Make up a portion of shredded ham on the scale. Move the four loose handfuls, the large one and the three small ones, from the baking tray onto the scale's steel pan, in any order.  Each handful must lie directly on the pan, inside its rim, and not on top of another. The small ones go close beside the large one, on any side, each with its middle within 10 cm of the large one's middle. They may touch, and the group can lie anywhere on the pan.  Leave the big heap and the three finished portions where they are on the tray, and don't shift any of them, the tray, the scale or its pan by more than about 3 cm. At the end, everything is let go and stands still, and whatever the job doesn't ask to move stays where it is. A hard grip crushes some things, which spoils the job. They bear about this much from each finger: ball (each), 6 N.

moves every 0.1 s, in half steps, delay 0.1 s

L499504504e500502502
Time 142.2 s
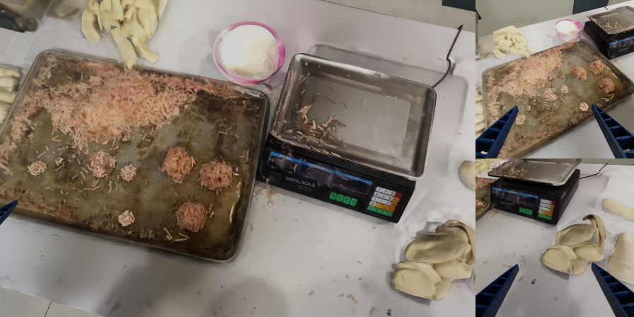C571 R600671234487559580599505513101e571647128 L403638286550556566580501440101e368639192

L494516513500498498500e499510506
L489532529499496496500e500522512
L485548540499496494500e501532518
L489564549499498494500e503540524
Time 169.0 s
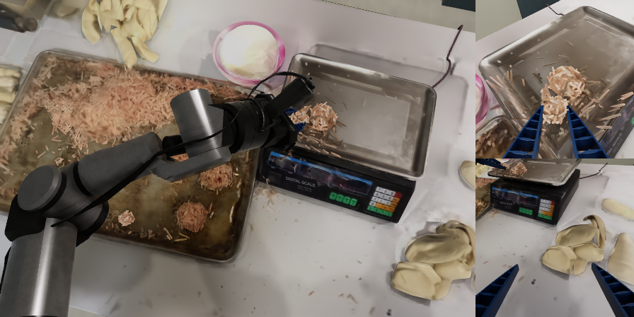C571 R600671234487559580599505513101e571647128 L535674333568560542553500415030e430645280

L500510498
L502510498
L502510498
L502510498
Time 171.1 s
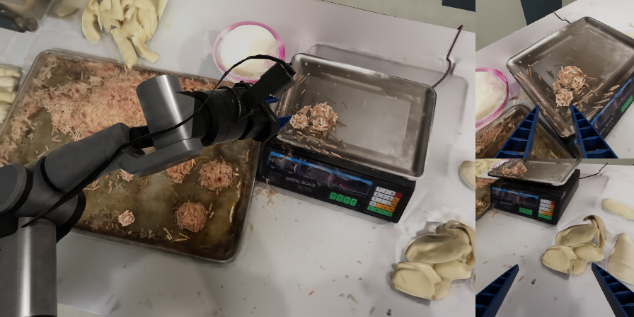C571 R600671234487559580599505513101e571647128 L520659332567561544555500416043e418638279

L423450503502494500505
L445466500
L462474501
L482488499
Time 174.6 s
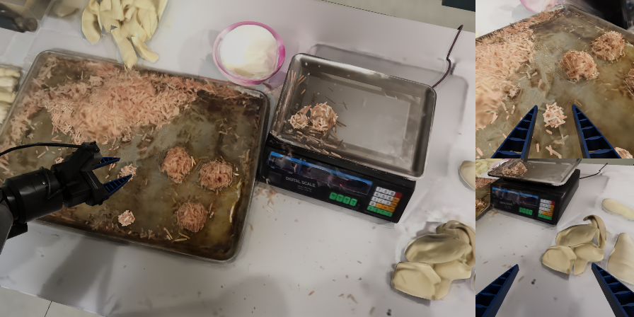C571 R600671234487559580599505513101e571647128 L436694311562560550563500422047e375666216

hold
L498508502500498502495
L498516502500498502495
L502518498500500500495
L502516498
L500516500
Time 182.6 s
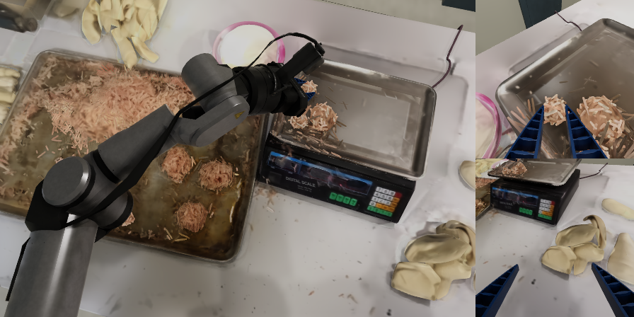C571 R600671234487559580599505513101e571647128 L541673350569559542553499415027e443637281

L498514500
L496514501
L498514500
L500514500
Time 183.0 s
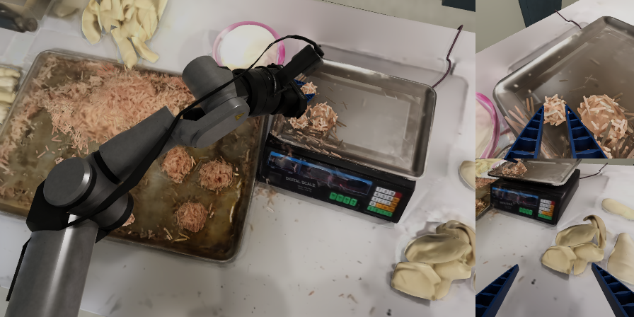C571 R600671234487559580599505513101e571647128 L541675350569559542553499415027e443638281

L500514500
L496514501
L496514501
L498512500
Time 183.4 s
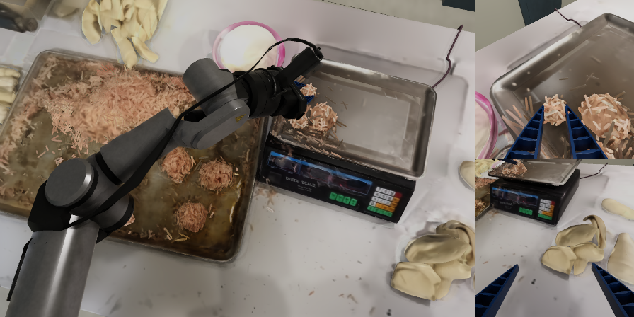C571 R600671234487559580599505513101e571647128 L541677351568560542553499415027e443639281

L500506498
L500506498
L498504500
L498504500
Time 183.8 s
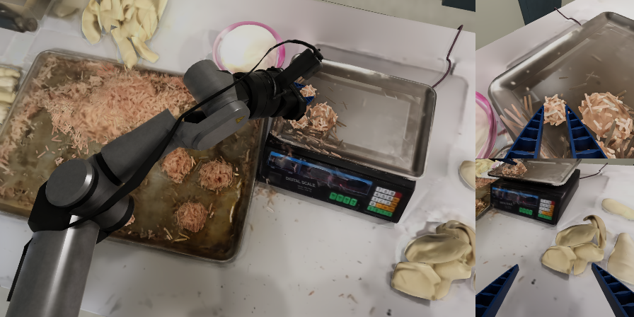C571 R600671234487559580599505513101e571647128 L541677350568560542553500415027e443639281

hold
hold
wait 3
L500500500500500502514
L500498500500500502514
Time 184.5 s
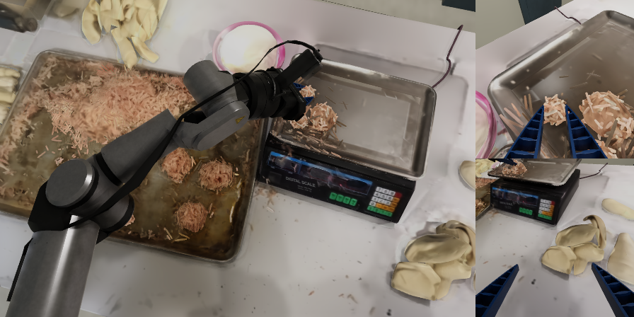C571 R600671234487559580599505513101e571647128 L541677350568560542553500415036e443639281

L500486500500500500509
L500476500
L493456497
L489444494
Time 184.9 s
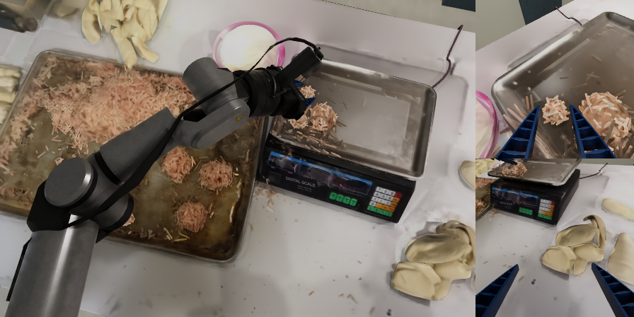C571 R600671234487559580599505513101e571647128 L540672350568560542553500415041e440636281

L469438488502504500500
L451438481
L432440476500504500505
L425444470500506500505
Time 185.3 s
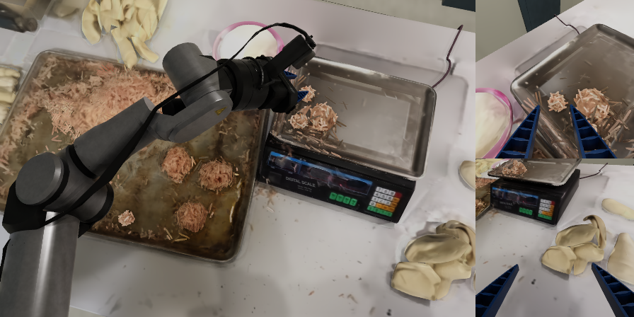C571 R600671234487559580599505513101e571647128 L531661346569560540550500414043e432632282

L425448472500506500505
L430452475
L450464481
L467476486
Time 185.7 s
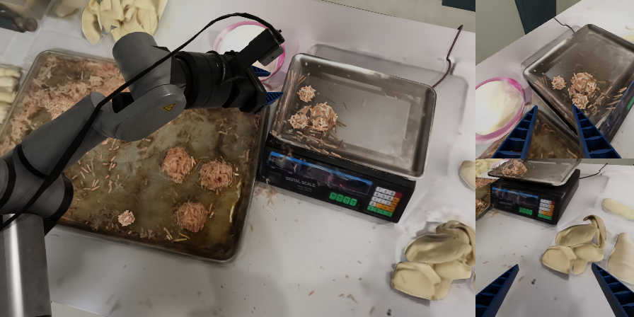C571 R600671234487559580599505513101e571647128 L517652341570560539548500412047e419629280

L484490491
L494496499
hold
hold
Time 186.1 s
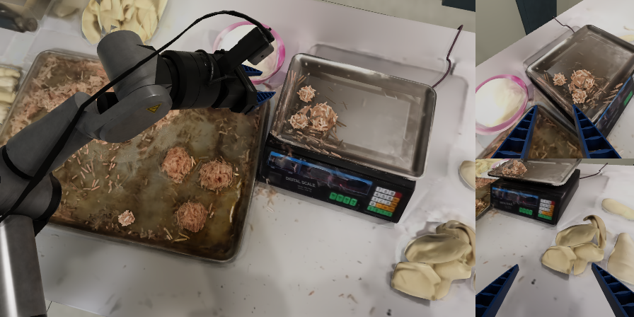C571 R600671234487559580599505513101e571647128 L515651340570560538548500412047e416629280

L499502496500502500500e498504498
L496508491498504498500e493512497
L491520483495506497500e487522496
L484532479493506497500e480534494
L476540472491506498500e476542490
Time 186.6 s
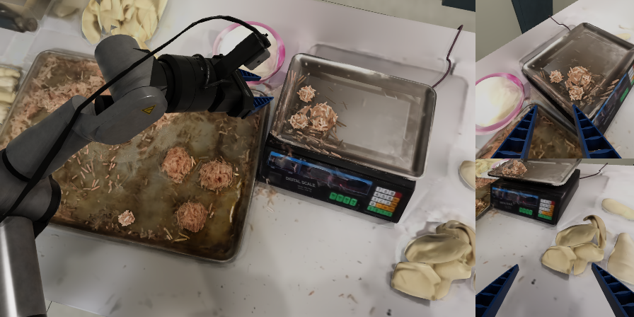C571 R600671234487559580599505513101e571647128 L513656337572560533544496410047e412634278

L471544465491508496500e471550485
L464546462489508494500e463558479
L454548460489506494500e460562471
L447548457491506494500e454564462
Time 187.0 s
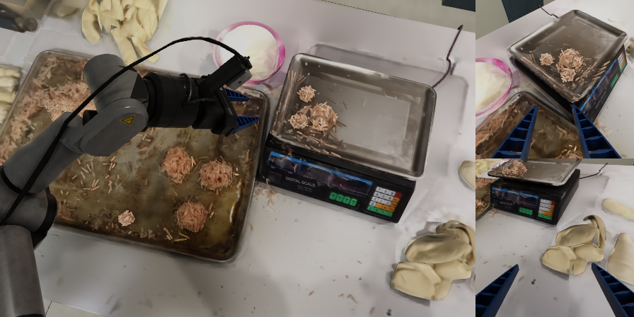C571 R600671234487559580599505513101e571647128 L505665329576559525539488409047e405645273

L436550455493504493500e450566453
L427548457495502495500e446564443
L418548455495502497500e447560435
L413546452e445554427
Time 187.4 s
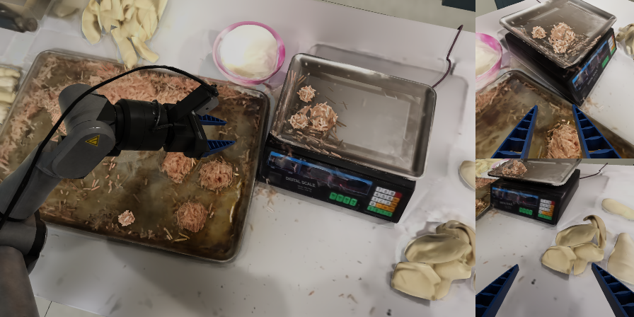C571 R600671234487559580599505513101e571647128 L490675319579558521536484408047e395657261

L407544451e446546419
L403542450501496504500e447538415
L400542448502494508500e448530410
L403540443504496509500e452520408
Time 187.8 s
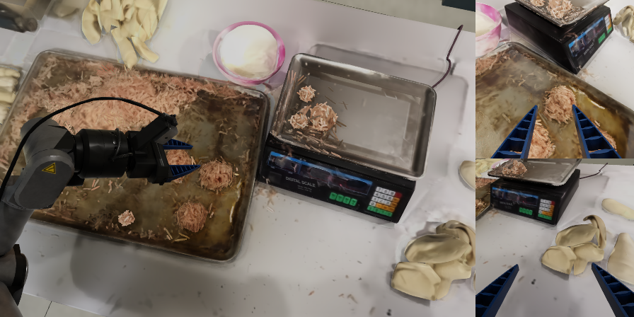C571 R600671234487559580599505513101e571647128 L471683308577560523538487409047e384665244

L405536441504498511500e455510407
L407534441503498514500e460502410
L413530441503498516500e467494415
L421526440501498518500e470488420
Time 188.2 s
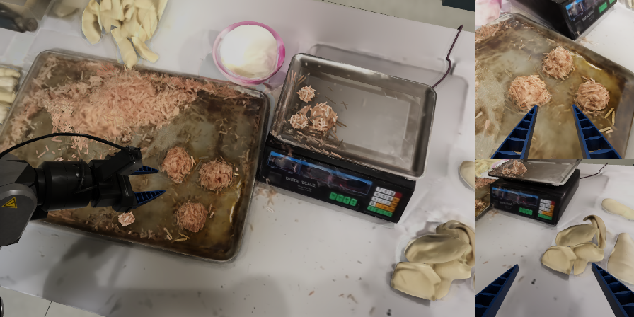C571 R600671234487559580599505513101e571647128 L452690296570567525540493409047e377665227

L430522442501498518500e476484429
L439518449501500518500e482482436
L450516455501502516500e486482448
L460512463500502512500e490484457
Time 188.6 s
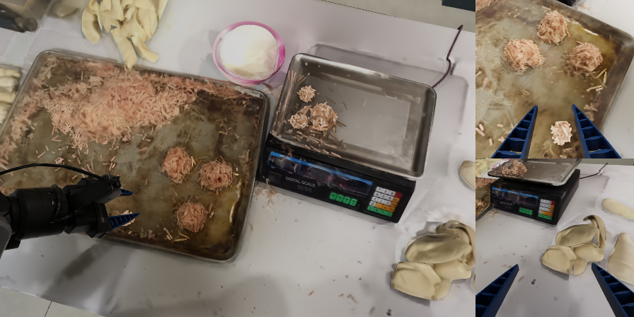C571 R600671234487559580599505513101e571647128 L442693287562574526540498408047e373663216

L470508473500500510500e492486469
L482504483499500506500e495492483
L493500493e499496494
hold
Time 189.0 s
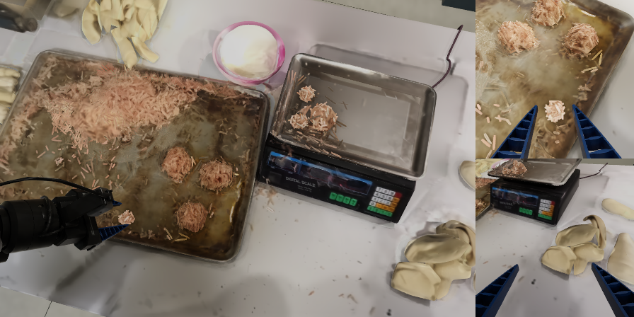C571 R600671234487559580599505513101e571647128 L438694283559577526540500408047e372661211

hold
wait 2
L500508500502500500495
L500514500502500500495
L502518500500500500495e486472491
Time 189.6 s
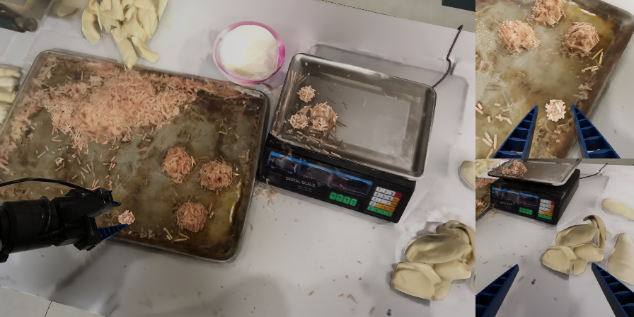C571 R600671234487559580599505513101e571647128 L438695284559576527540501408043e371659210

L502518500e480458494
L497520494
L497516496
L498514500e491480498
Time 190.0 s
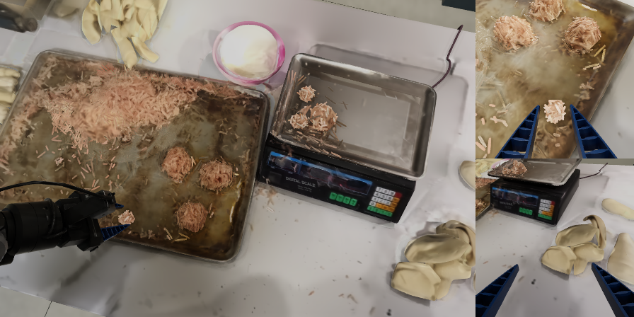C571 R600671234487559580599505513101e571647128 L438698283559576526540501408041e370655209

L500514500e491478498
L497514496
L498512498
L498510500
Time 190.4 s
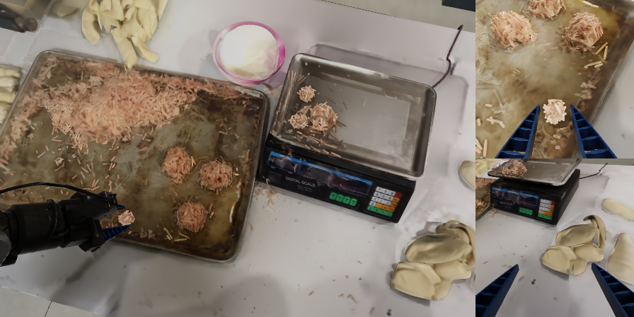C571 R600671234487559580599505513101e571647128 L438700283559576526540501408041e369654209

L500510500
L500512500
L498512500e498494500
L498510500e498492500
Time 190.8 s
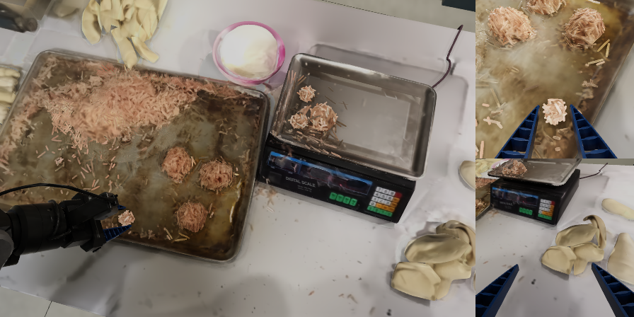C571 R600671234487559580599505513101e571647128 L438702284559576526540501408041e369654208

L498512498
L500512500
L500510500
L500506500498500500495
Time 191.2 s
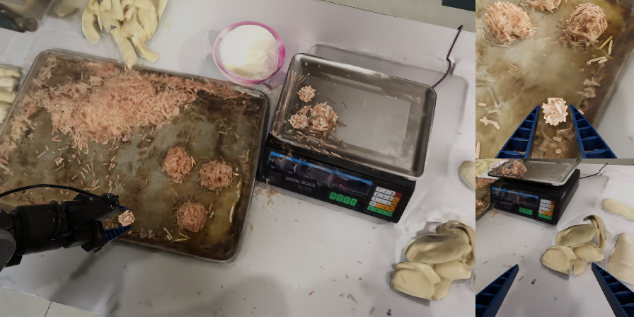C571 R600671234487559580599505513101e571647128 L438703283559577526540501408041e369653208

L500502502500500500495
L498502500500500500495
L500502500500500498495
L500502500500498498495
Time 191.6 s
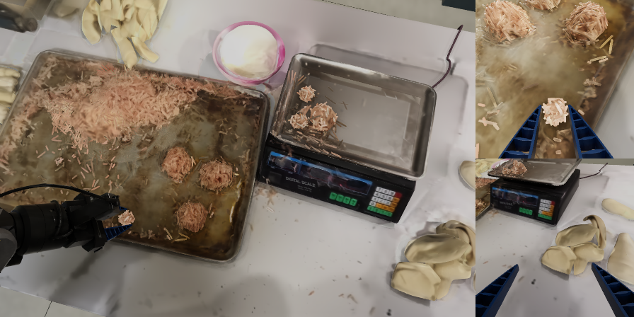C571 R600671234487559580599505513101e571647128 L438704283559576526539500408034e369654209

L500502500500498500495
L500500500500500500495
L500500498500500500495
L500500500500500500495
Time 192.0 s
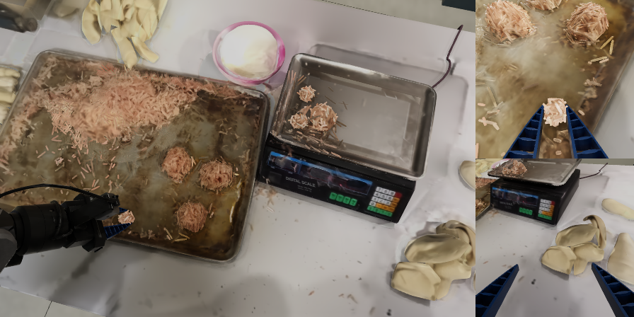C571 R600671234487559580599505513101e571647128 L438704283559576526540500408027e369654208

L500500500500500500495
L500500500500500500495
L500500500500500500495
L502482502500500500508
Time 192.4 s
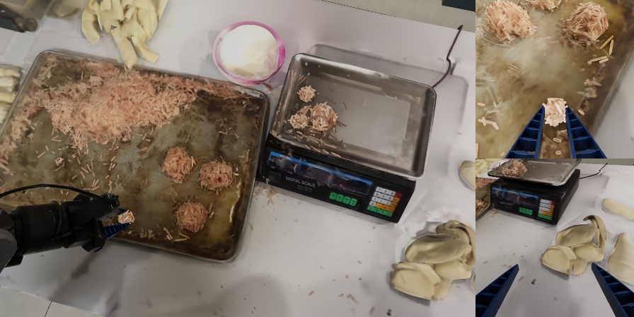C571 R600671234487559580599505513101e571647128 L438704283559576526540500408026e369653209

L507462503
L530436517
L550422525
L570420535506500497500
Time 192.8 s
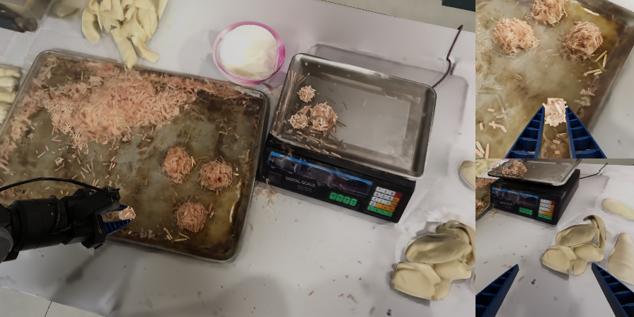C571 R600671234487559580599505513101e571647128 L443693286559577526541499409026e368649216

L581428539505496495500
L589434540507496493500
L589436540509496492500
L589438540509494492500
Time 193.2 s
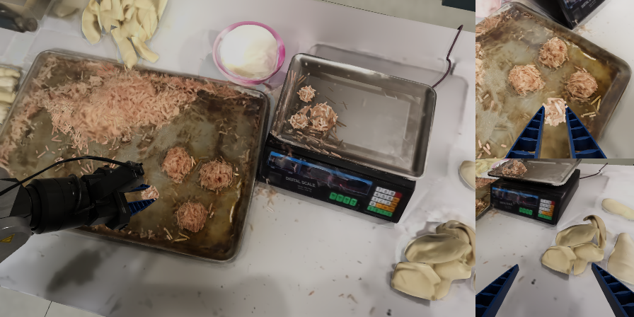C571 R600671234487559580599505513101e571647128 L463678296562572533547499412026e370638236

L589438540509492492500
L589436540509492492500
L589434540508494490500
L592432541508494490500
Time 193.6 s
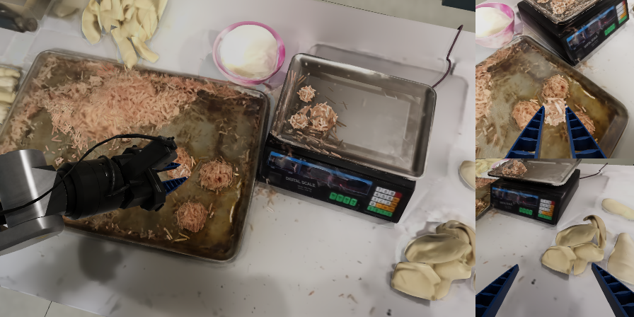C571 R600671234487559580599505513101e571647128 L480665304563566540554500416026e379633253

L593434541508494490500
L591434537506494491500
L586438534505496493500
L566452526505498495500
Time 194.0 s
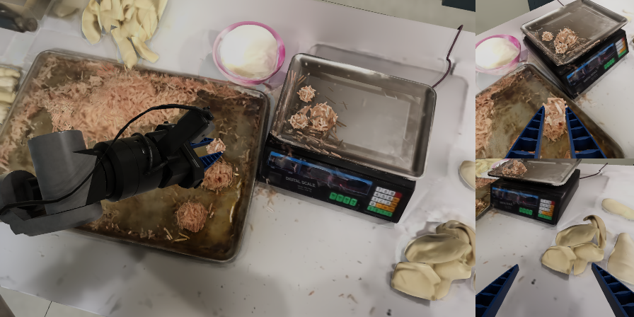C571 R600671234487559580599505513101e571647128 L497653312565561546558500418026e392635267

L546466518
L522484508
L507494503
hold
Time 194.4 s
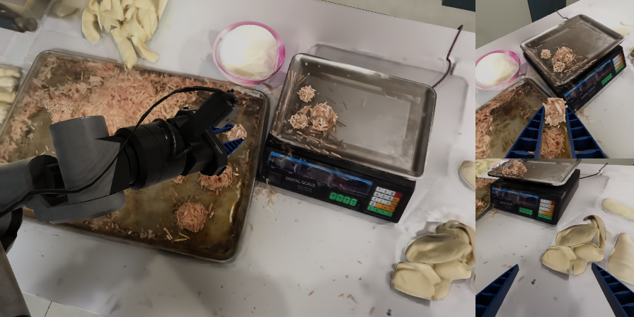C571 R600671234487559580599505513101e571647128 L501650313565560546558500418026e399635272

hold
L507500505500500498500e507502505
L530500519497500494500e525508513
L561500533494500489500e552516525
L590504542493500487500e576520532
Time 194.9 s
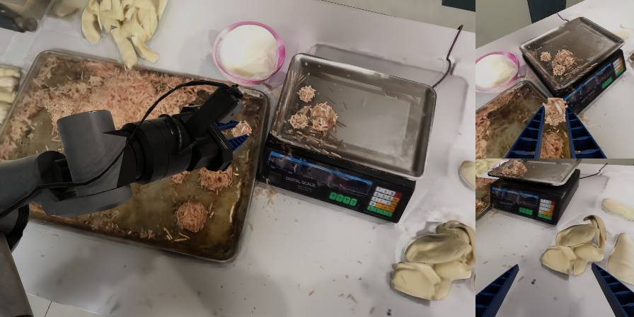C571 R600671234487559580599505513101e571647128 L510651319568558545558495419026e407637276

L614514543494502489500e596520534
L632526538495504493500e614516531
L641540526496506499500e625512523
L643550513498506502500e629506512
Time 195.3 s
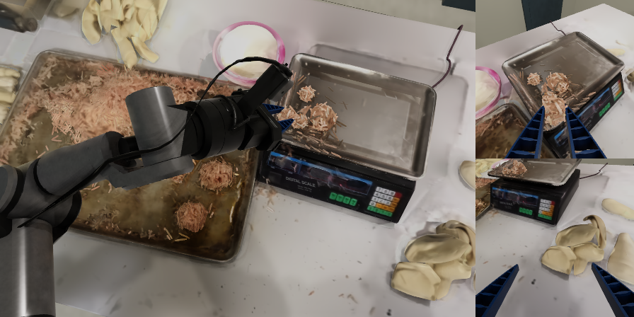C571 R600671234487559580599505513101e571647128 L536657326571557542556490418026e429640280

L638554500503506507500e626502500
L622554489506506511500e616496490
L602546482508508511500e597494485
L574534484510506508500e572494484
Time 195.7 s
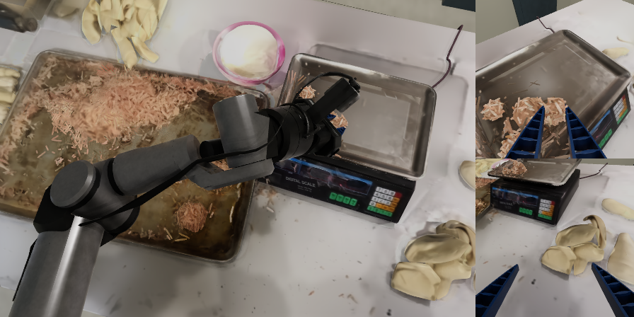C571 R600671234487559580599505513101e571647128 L558667325569559541553496416026e447640280

L543520490507502507500e543496490
L517508495e517498495
hold
hold
